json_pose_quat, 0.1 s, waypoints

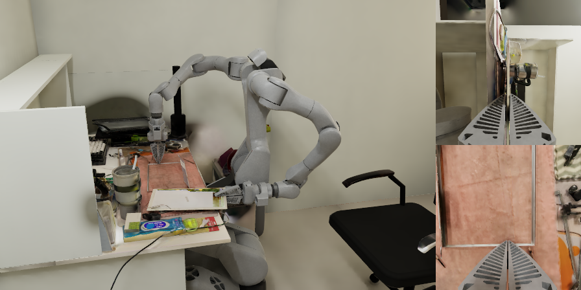R 203 -238 16, 1 2 -100, 100 6 1, 0. L -73 196 19, 99 16 2, -2 0 100, 5. Base. Camera 57 1697 805, -8 -94 -34, -100 9 0
{"right": {"position": [0.203, -0.238, 0.016], "rotation": [0.003, -0.686, -0.727, -0.010], "gripper": 0.000}, "left": {"position": [-0.073, 0.196, 0.019], "rotation": [0.462, 0.454, 0.535, 0.542], "gripper": 0.005}, "base": [0.000, 0.000, 0.000]}

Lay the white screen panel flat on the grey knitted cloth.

{"right": {"rotation": [0.001, -0.689, -0.725, -0.004]}, "left": {"position": [-0.075, 0.198, 0.012], "rotation": [0.463, 0.455, 0.534, 0.542], "gripper": 0.000}}
